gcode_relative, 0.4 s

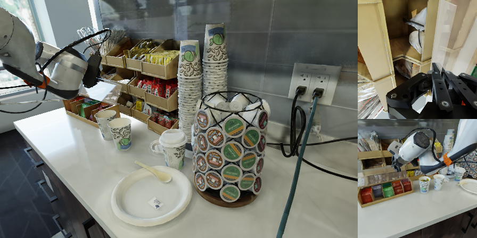R 895 212 208, 86 -1 -51, -50 19 -84, 4. Camera 38 -473 453, 86 29 -42, 30 -95 -4

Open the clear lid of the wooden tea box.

G91 G1 X-8.7 Y3.3 Z8.2 A-0.1 B-0.2 C0.2 S0.4
